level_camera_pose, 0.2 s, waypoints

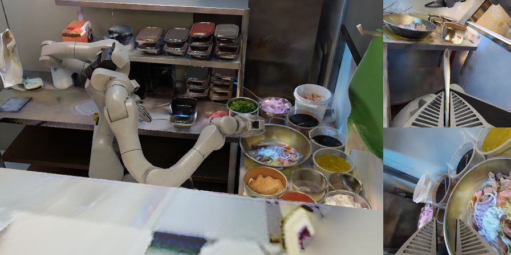R 323 1003 1482, 63 44 64, 2 82 -58, 31. L -217 1095 1673, 66 45 -60, -54 -26 -80, 7. Camera 1219, 0 56 83, 100 0 0
R581751620563544564502582442031 L446774668566545440446474420007

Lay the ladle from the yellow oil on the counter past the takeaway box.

R586751621568543560500581442032 L442775671566548443448474418000
